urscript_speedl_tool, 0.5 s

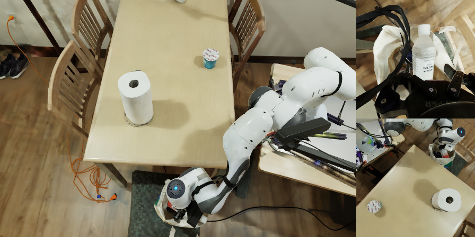R 52 1217 138, 15 98 -9, -53 0 -85, 87. Camera 1144, 1 89 46, 100 -1 0

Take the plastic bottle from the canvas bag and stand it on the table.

speedl(in_tool([0.000, -0.001, 0.041, 0.01, -0.04, 0.00]), a=5)
rq_move(1)
